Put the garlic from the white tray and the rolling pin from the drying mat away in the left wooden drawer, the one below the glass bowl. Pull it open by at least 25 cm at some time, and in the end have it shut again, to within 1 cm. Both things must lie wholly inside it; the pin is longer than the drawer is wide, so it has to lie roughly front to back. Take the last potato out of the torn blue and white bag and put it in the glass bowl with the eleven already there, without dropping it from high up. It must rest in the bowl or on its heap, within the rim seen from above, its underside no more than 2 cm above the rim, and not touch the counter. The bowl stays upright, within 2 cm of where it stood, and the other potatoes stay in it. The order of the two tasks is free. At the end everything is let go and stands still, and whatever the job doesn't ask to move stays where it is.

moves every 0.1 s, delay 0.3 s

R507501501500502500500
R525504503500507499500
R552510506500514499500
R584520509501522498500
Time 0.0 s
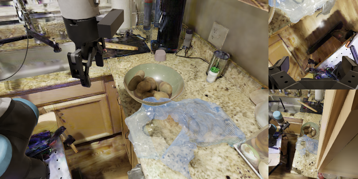C544 R475570334499600498479498402085

R614533513501530497500
R597530511501526498500
R614543512502531497500
R626559514502535497500
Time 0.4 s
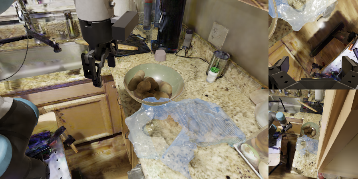C544 R486571335500600499469499405085

R602551511502528497500
R614567513502532497500
R617581513503534497500
R592568510502528498500
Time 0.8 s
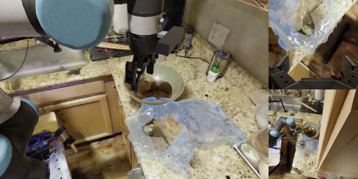C544 R513581339502600500446501416085

R594579510503529498500
R587582510503528498500
R579581509503527499500
R563569507502522499500
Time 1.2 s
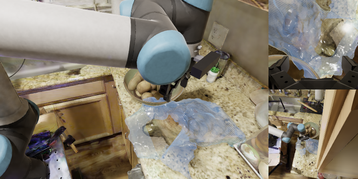C544 R539597342505600501426504433085

R542549504502515499500
R524531502501509500500
R512517501501505500500
R505509500
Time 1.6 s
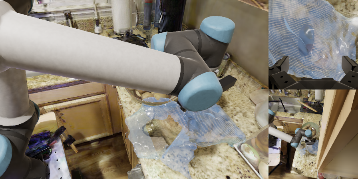C544 R558615345506600502413506450085

R502505500
R501503500
R501503500
R500502500
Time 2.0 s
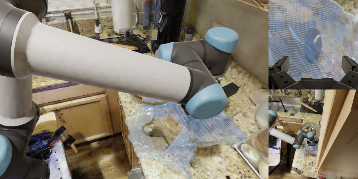C544 R563620345507600502411507455085

hold
hold
hold
hold
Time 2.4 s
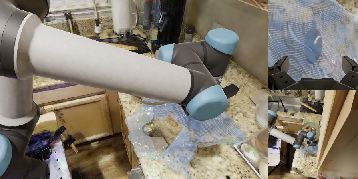C544 R563621345507600502410507456085

R500505501499500501483
R501511502499501502483
R502517503499502502483
R503521503499502503490
R503523504499502503493
